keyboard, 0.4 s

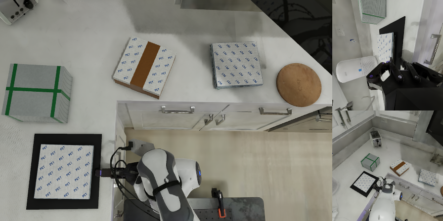R -157 950 6, -88 47 1, 47 88 -2, 30. Camera 990, 6 97 23, 100 -6 0

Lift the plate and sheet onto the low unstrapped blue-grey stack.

> w1
